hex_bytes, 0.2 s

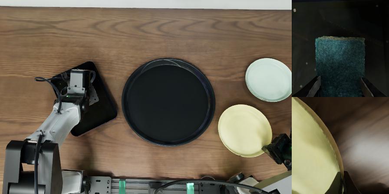R 394 831 97, -30 93 23, 63 37 -68, 3. L -246 858 303, -20 87 45, 91 0 41, 40. Camera 915, -1 95 32, 100 1 0

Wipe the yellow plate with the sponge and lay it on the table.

8448AB93A80681B7FEFFF7C97FE8657F77FF808FFF
